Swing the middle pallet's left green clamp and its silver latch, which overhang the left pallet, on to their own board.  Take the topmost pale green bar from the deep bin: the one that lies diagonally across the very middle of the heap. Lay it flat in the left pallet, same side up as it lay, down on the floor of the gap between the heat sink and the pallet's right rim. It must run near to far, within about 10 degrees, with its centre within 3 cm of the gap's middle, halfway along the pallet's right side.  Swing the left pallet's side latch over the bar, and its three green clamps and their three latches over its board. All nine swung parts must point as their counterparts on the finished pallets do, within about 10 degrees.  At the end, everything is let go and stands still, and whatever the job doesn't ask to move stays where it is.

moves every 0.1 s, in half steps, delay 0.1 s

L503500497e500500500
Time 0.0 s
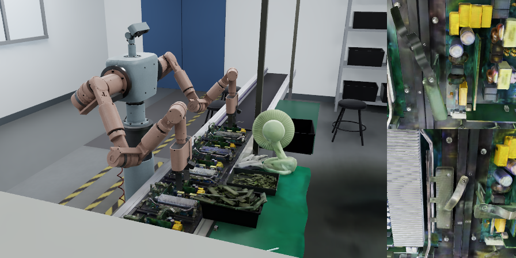C520 R488684593503600501469501405081e437651589 L560687790503600502468503405082e509654782

R493504498 L507500490499500498500e501502504
R493504498 L514496475500500494500e502504508
R496504499 L518494462500502492500e503506510
R498504499 L519496449497502490500e503506512
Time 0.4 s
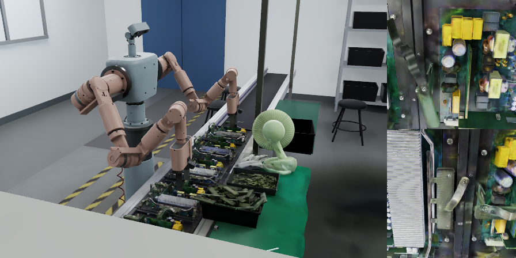C520 R488684594503600501469501405081e437651589 L563686786507600501469504405082e510654782

R496504499 L517496437497502490500e504506513
L510500426498504492500e506506515
L497504418496506495500e506506515
L484510413495506497500e504506515
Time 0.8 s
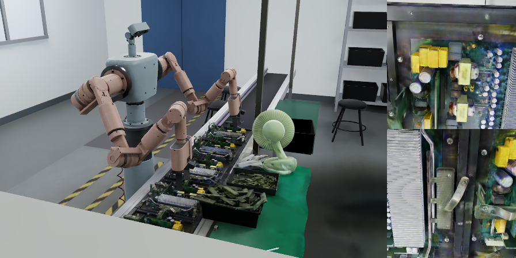C520 R488684594503600501469501405081e437651589 L566684773514599499470503405082e511654784

L469516411496506501500e504506515
L451524414499506504500e504506513
L438530422500506506500e502508514
L427536433501506510500e499508513
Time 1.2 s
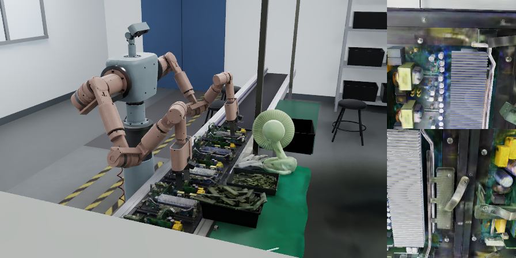C520 R488684594503600501469501405081e437651589 L558687751513599495469499405082e512655787

L420538446503504512500e499508513
L422538458503502512500e499508511
L425536471505504511500e499508511
L435532483505502511500e498506509
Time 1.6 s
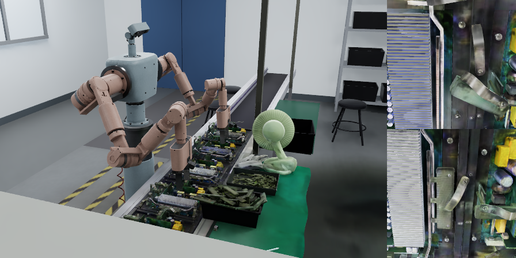C520 R488684594503600501469501405081e437651589 L543694740506600496468498405082e512657788

L450526491505502509500e500504506
L470516498504502505500e499504504
L486508502e499502502
L495504504
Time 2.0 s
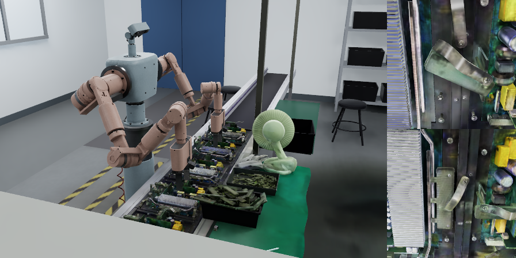C520 R488684594503600501469501405081e437651589 L535698737501600498468499405082e512657789

L497504505
L499502504
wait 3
R511496501497506497500 L489506505500500500460
R522494504493510491500 L480512512500500500460
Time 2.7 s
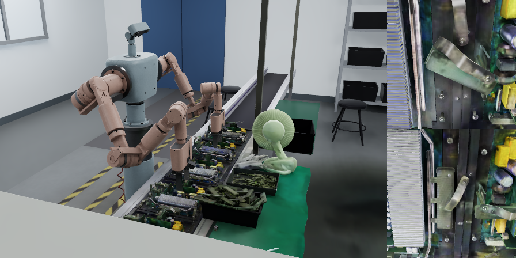C520 R488684594503600500468501405081e437651589 L534699738501600499467499405070e512658790

R521494507494508493500 L482512511500500500460
R521494507494508493500e502490491 L482512511500500500460e504506522
R527492507493510491500e501488487 L480512512500500500469e505506526
R521492502493506491500 L485510513502502499486
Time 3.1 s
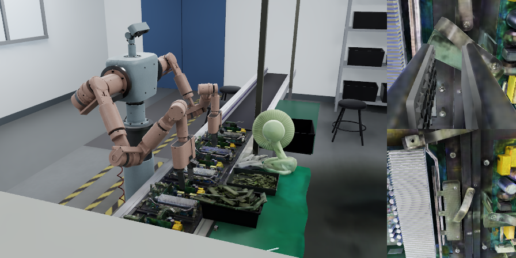C520 R492683595508600495460499408081e439651590 L530701740501600499468499405007e510660793

R520492505492508492500 L482512511
R524494506492512492500 L479514512
R521494507494508493500e504488493 L482512511
R521494507494508493500e503484487 L484510511e499508519
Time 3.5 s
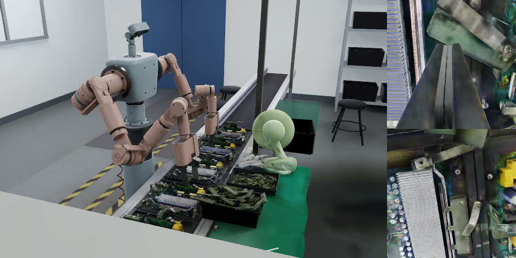C520 R496682596512599490455497411081e440650591 L527703742501600499467500406000e509662795

R524492504492510492500 L480512512e495508520
R522492504494508493500 L484512511
R523492506494508493500 L490518507
R525492507493510490500e508490500 L493526506
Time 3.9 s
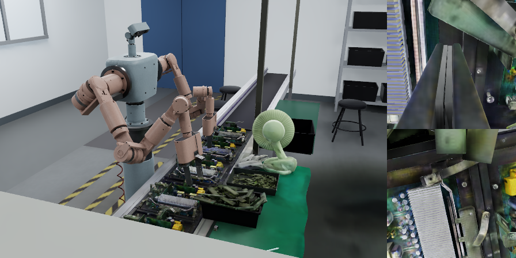C520 R501681597516598485448495414081e441648590 L523705744501600499467500405000e508664798

R527492507491512490500e508488498 L495530504
R519494503494506493500 L497520503
R520492505494506493500 L510512499
R524492506492510492500 L521508494
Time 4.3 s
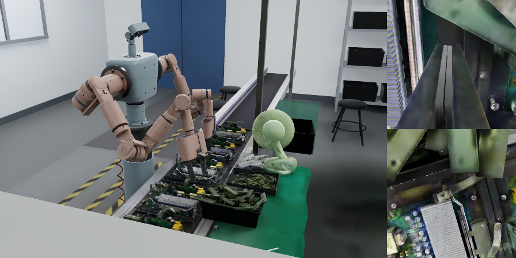C520 R506679598521595478441495419081e443647591 L522710745501600499467499406000e506666800

R527492509491512490500 L525508493e502498491
R523492508493510491500e513486501 L523506493e500498492
R523492508494510493500e512482497 L519502486
R526490503492510492500 L519500480
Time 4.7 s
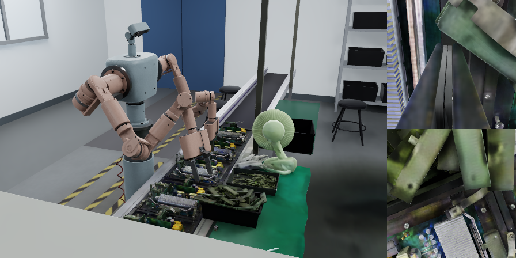C520 R510678599525593472434494425081e445646594 L526712744501600500467500406000e506665800

R527490507491510490500 L521498478
R527492509492510492500 L521498478
R518496505495508495500 L515498485
R518494505496508493500 L507498481
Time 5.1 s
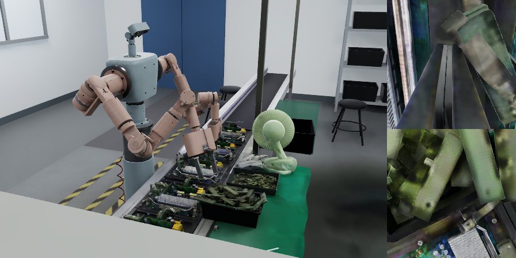C520 R516676600527589464428494431081e449644597 L531712740501600500467500406000e508663797

R523492506493510491500e512488507 L505500474
R526492509492510492500e517484510 L506500469
R527490507492510492500 L506498471
R518494505494506493500 L505498480
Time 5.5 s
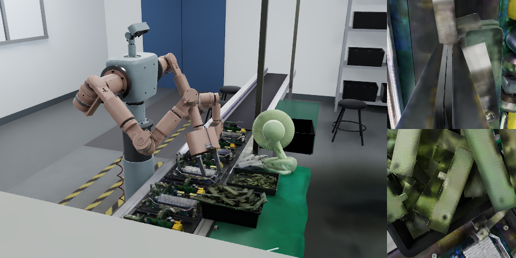C520 R520675602529586458422495437081e451642599 L532712735501600500468500405000e509661793

R511496503497504497500 L498498480
R509496502497504497500 L493500475e507488488
R509496504 L491500469e508488485
R509498504497504497500 L492498471
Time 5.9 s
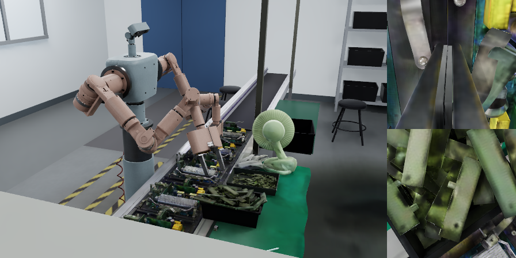C520 R523674602530584454420496440081e453642602 L531712730501600500468500405000e510659790

R507498502 L495498481
R507498502498502499500e505488496 L489498484
R509496502498504499500e507486496 L481500483
R509496502497504497500 L476500480
